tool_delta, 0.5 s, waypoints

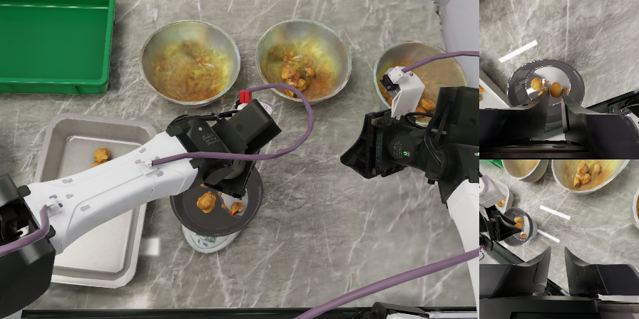R 244 687 294, -50 69 53, 86 32 40, 30. L 43 762 260, 23 93 30, 91 -10 -40, 23. Camera 848, 7 93 37, 100 -8 0

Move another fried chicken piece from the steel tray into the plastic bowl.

R500500500500500500501 L490507520497500504498
